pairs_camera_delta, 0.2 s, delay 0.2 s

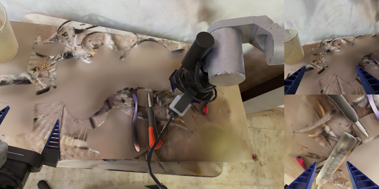R 128 3 687, -15 37 92, -80 -59 10, 61. L -237 48 455, 13 -79 60, 94 29 17, 103. Camera 694, 24 -30 -92

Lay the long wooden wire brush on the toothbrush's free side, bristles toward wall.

R: position x=+25 y=-30 z=+15 rotation rx=-5.0 ry=+6.1 rz=+11.4 grip=+4
